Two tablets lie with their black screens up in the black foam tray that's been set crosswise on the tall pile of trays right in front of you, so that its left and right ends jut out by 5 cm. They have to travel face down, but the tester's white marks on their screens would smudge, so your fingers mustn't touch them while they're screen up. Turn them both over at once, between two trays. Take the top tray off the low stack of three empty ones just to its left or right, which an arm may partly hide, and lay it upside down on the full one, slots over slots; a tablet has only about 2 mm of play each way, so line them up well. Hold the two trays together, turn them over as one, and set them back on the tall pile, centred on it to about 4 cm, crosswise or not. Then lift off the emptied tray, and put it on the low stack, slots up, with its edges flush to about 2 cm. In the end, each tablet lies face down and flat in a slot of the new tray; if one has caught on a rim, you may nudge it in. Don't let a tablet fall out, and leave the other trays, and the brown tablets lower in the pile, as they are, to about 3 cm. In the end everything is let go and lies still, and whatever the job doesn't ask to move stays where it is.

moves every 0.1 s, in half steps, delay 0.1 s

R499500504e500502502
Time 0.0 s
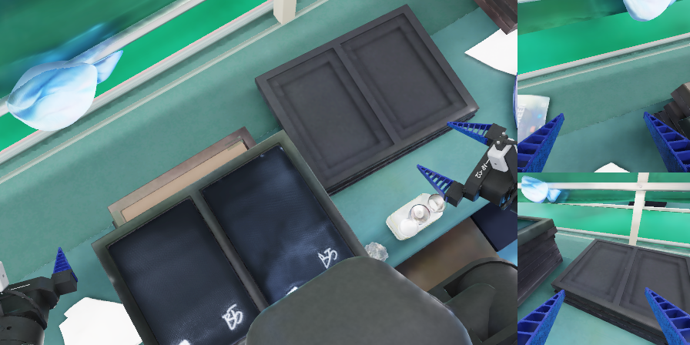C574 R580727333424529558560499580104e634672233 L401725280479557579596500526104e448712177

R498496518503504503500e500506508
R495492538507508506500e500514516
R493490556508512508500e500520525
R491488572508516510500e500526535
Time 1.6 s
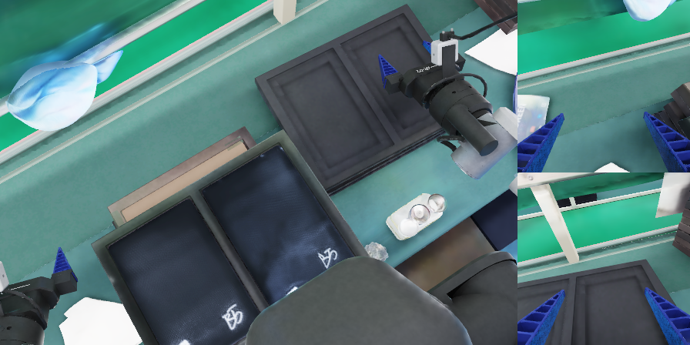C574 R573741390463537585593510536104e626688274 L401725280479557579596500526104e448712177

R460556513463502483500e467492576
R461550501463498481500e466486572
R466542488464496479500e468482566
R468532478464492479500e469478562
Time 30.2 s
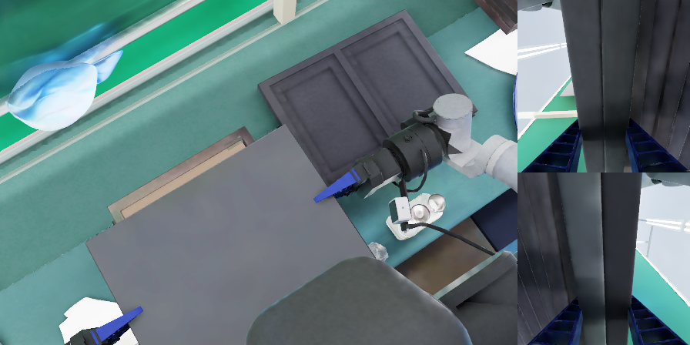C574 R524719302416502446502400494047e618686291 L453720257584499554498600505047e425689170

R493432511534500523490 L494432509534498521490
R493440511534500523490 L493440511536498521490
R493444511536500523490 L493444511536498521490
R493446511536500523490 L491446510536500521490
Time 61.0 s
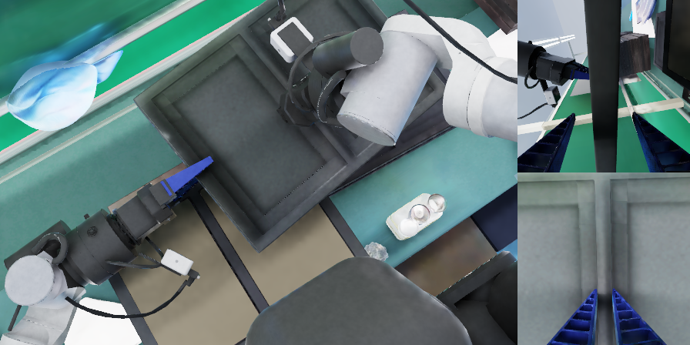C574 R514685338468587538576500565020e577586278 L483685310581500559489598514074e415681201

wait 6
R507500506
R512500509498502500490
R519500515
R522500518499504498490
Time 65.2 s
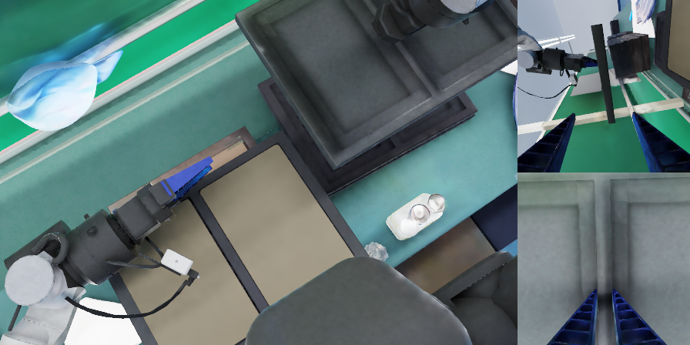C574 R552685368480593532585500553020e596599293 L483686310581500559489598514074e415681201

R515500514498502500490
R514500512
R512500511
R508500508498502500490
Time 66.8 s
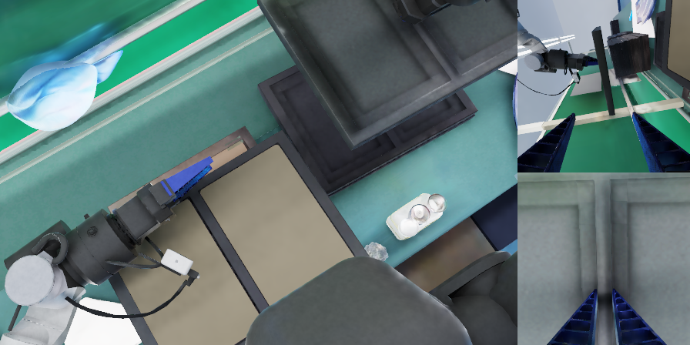C574 R561685374482594531586500550020e596602297 L483686310581500559489598514074e415681201

R503500505
R503498505
R503498503
R503498503
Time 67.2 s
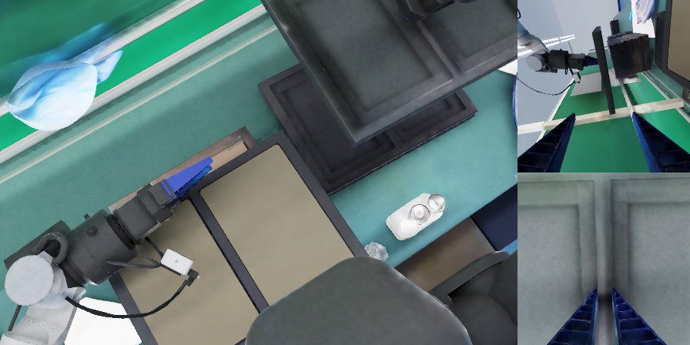C574 R562686375483594530587500550020e596603298 L483686310581500559489598514074e415681201

hold
hold
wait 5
R500504502e497500503
R500518508500502498490e494504509
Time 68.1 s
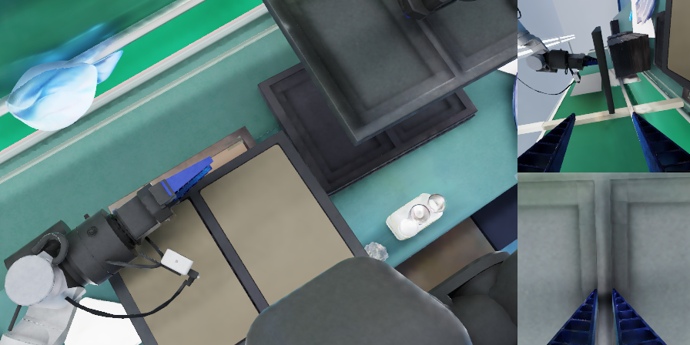C574 R563686375483594530587500550020e596603298 L483686310581500559489598514074e415681201

R502534517501502494490e489512518
R501552521502502490490e486518525
R500568525504500491490e484524531
R498584524502500492490e483532535
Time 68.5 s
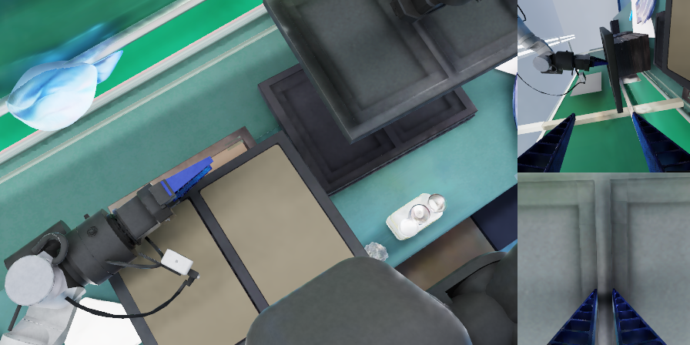C574 R563693379487594531587496548020e594606302 L483686310581500559489598514074e415681201

R499596520502500492490e482540539
R498606518501498494490e484546539
R494616509e488554540
R496620501e493560537
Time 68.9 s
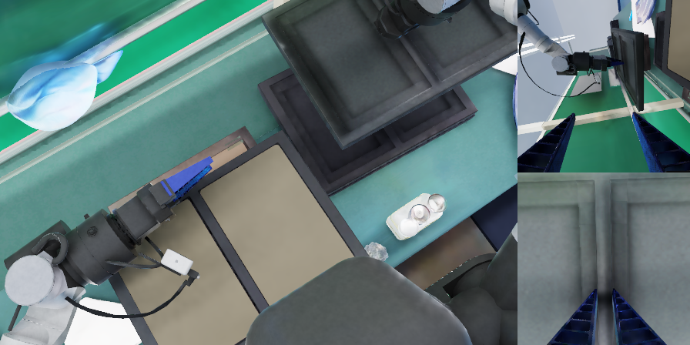C574 R562716383491594533587491549020e590616311 L483686310581500559489598514074e415681201

R495620495e496562534
R494620484500498502490e499564529
R493616476497498505490e505562524
R493606470496498507490e508560518
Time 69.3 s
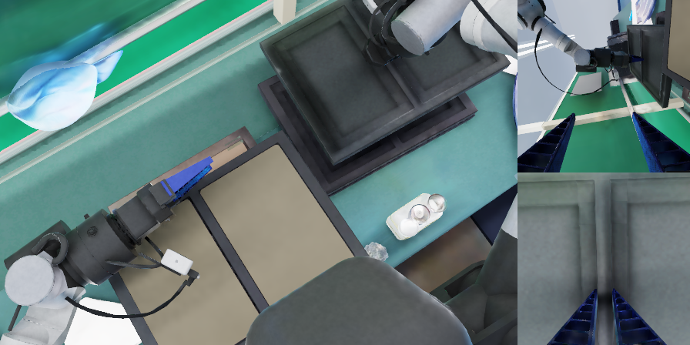C574 R561737382490594533587492549020e590627316 L483686310581500559489598514074e415681201

R497594470496500507490e509556513
R495580470496500509490e510548509
R498564475498502508490e511540505
R498546481499502506490e510528502
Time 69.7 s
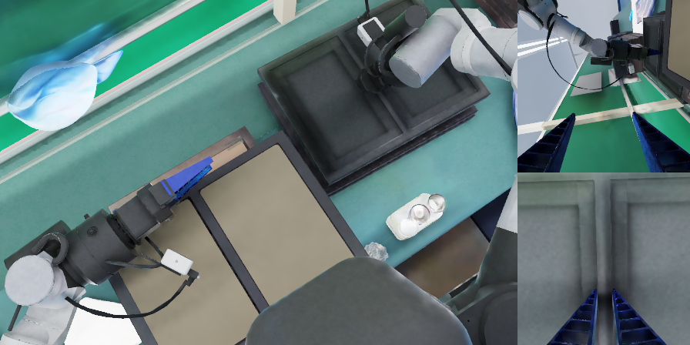C574 R561755377485594530587498549020e592637319 L483686310581500559489598514074e415681201

R497526485e506516501
R497510495e502506500
hold
hold
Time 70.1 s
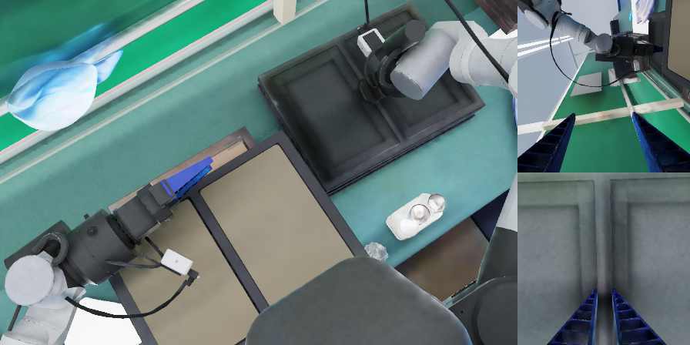C574 R561760374483594530587500549020e593641319 L483686310581500559489598514074e415681201

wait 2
R500508500
R500516500
R500516498
R500514500
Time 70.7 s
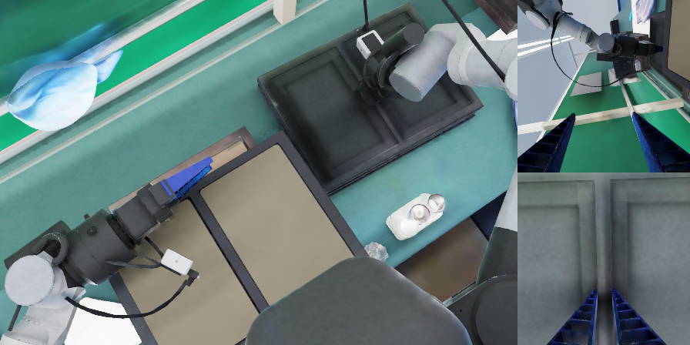C574 R560762374483594530587500549020e592642320 L483686310581500559489598514074e415681201

R500510500
R500506500
R500502500500500500519
R500502500500500500519
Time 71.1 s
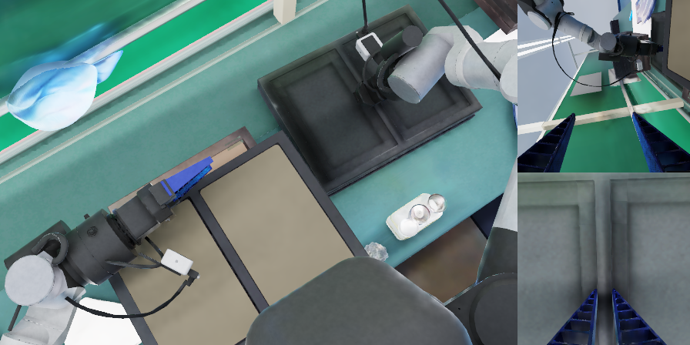C574 R560763374483594530587500549022e591643320 L483686310581500559489598514074e415681201

R500494500500500500514 L495494495
R500484498 L488488491
R503454497 L467464476
R506432493 L451446464
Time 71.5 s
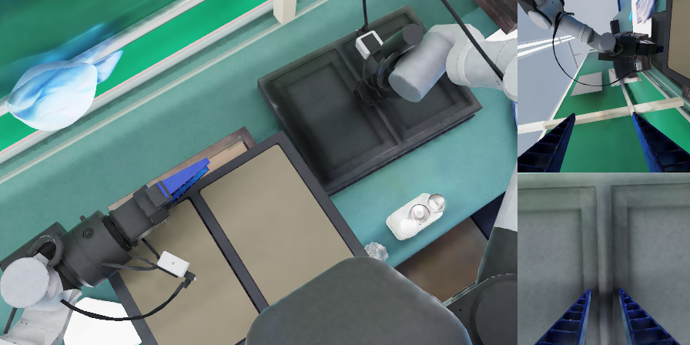C574 R560761374483594530587500549038e593641319 L481684308581500558489598514074e414679199

R508414485 L437434456
R512406476 L432430451
R512424476 L444440460
R507444479 L460456470e499488471
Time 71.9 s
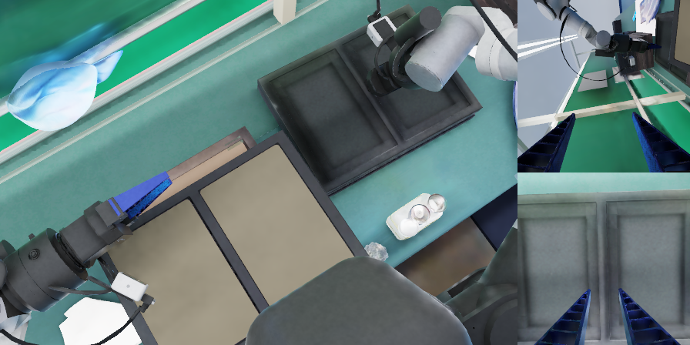C574 R563744372483594530587500549038e601632314 L468671300581500559489598514074e411671190

R505472487 L481478483e503506486
R501492494 L491492496
R501502496
hold
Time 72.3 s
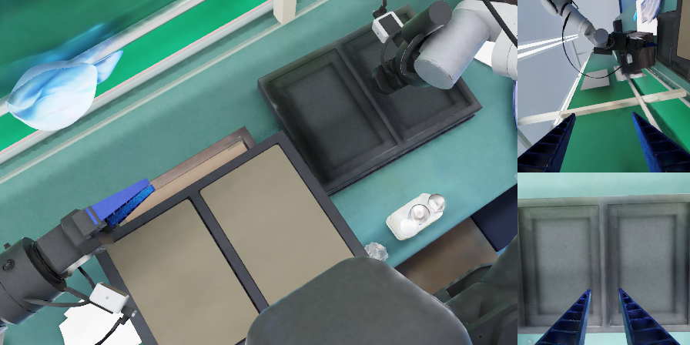C574 R563738370483594530587500549038e605629311 L465667297581500559489598514074e411669187

hold
hold
hold
hold
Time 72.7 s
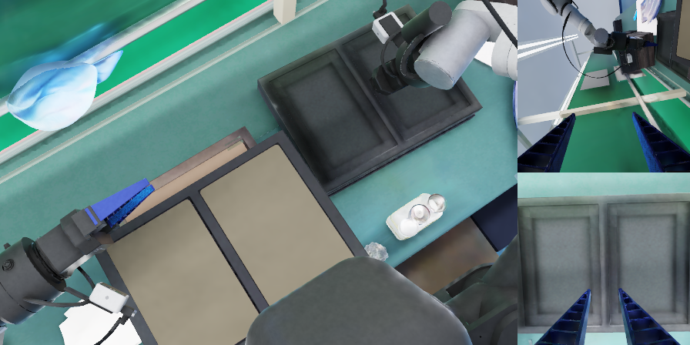C574 R563739370483594530587500549038e605629311 L465667297581500559489598514074e411670187

hold
hold
hold
hold
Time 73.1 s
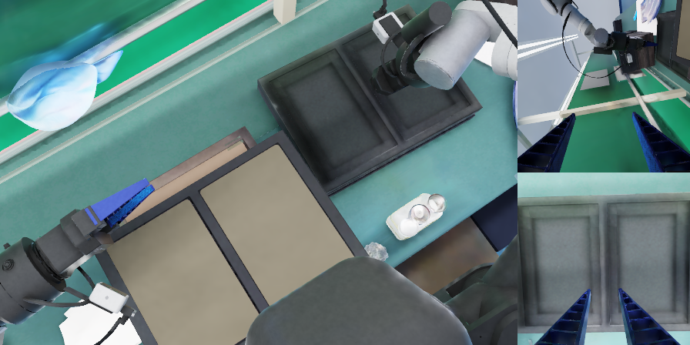C574 R563739369483594530587500549038e605629311 L465667297581500559489598514074e411670187

hold
hold
hold
hold
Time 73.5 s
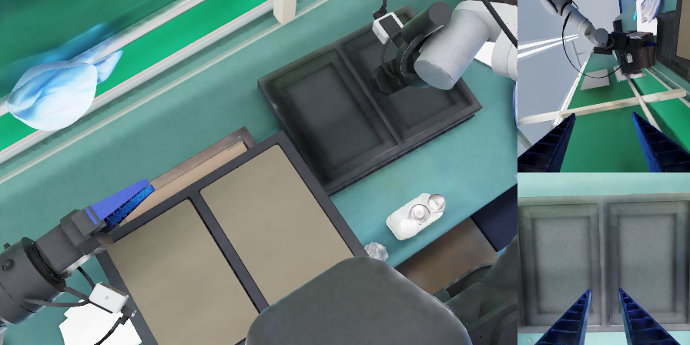C574 R563739369483594530587500549038e605629311 L465667297581500559489598514075e411670187

done
